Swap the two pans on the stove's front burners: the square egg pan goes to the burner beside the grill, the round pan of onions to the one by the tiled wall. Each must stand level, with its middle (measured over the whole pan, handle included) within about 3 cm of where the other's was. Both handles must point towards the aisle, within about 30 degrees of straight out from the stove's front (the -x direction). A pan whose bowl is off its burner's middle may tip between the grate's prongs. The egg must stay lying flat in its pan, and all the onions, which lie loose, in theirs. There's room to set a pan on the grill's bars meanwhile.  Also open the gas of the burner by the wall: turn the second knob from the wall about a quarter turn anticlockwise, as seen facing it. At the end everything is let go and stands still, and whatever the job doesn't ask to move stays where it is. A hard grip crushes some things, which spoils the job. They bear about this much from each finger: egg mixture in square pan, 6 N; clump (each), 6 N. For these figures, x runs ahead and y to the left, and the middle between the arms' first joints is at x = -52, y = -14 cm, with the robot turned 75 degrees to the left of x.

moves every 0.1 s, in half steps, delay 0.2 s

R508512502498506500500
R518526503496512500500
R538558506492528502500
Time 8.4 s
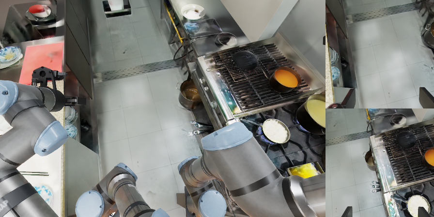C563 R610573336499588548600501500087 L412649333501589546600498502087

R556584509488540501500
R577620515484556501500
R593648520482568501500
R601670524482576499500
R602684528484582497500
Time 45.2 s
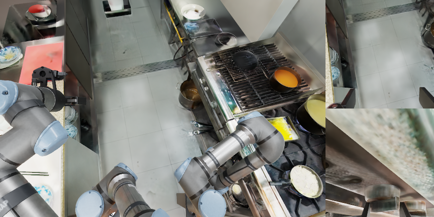C563 R639783268578544456515418445044 L412649333501589546600498502087

R511512483
R507506490
R504504494
R502502496
hold
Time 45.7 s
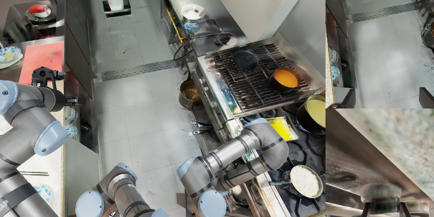C563 R641786264579544456515418445044 L412649333501589546600498502087

hold
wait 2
R498504506
R497506512
R495506518
R493506524
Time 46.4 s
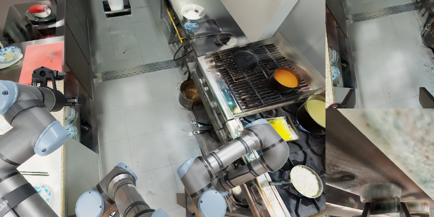C563 R642786264579544456515418445044 L412649333501589546600498502087

R492506528
R494506530
R494508530
R494508528
R494510528
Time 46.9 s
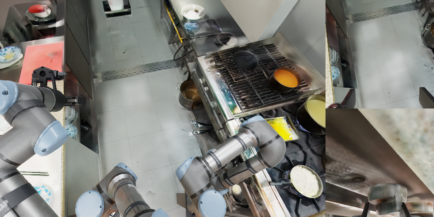C563 R640787267578544456515418445044 L412649333501589546600498502087

R494512526
R495514524
R495514524
R497510518
R497508514
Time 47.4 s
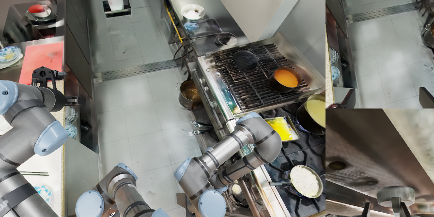C563 R639789271578544456515418445044 L412649333501589546600498502087

R500504508
R500500506
hold
hold
hold
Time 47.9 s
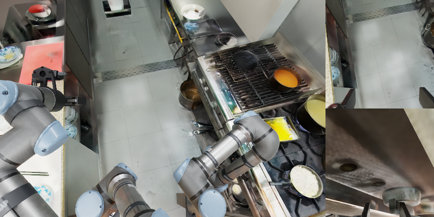C563 R639790272578544456515418445044 L412649333501589546600498502087

hold
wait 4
R492492505
R483484511
R469462522
R454442531
